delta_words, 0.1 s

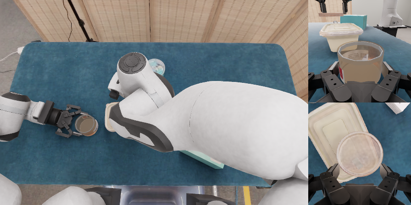R -63 727 264, -3 100 1, 36 0 93, 76. L -309 821 214, 95 23 -21, -22 0 -98, 78. Camera 845, 0 93 36, 100 0 0

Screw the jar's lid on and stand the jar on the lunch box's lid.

R left 79 down 6 near 13 tipnear 1 ccw 10 tipright 1 close 40 L left 1 down 5 tipleft 1 close 40
